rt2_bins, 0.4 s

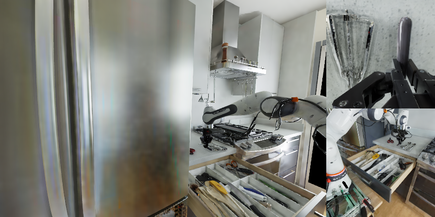R 759 14 32, 1 3 -100, -9 100 3, 15. Camera -52 720 450, 93 -35 -9, -35 -94 2

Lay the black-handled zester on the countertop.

0 129 128 121 129 127 128 255
